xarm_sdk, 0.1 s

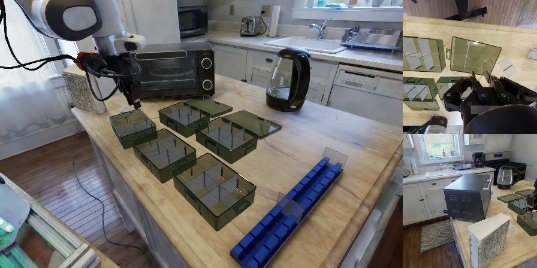R 434 -30 102, 13 -1 -99, 24 97 2, 34. Camera 9 -560 384, 71 45 -54, 52 -85 -4
arm.set_servo_cartesian([433.5, -30.0, 101.7, 179.0, 7.6, 165.9])
arm.set_gripper_position(331)

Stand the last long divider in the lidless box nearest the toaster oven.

arm.set_servo_cartesian([458.2, 14.0, 110.5, 178.5, 11.5, 178.0])
arm.set_gripper_position(421)
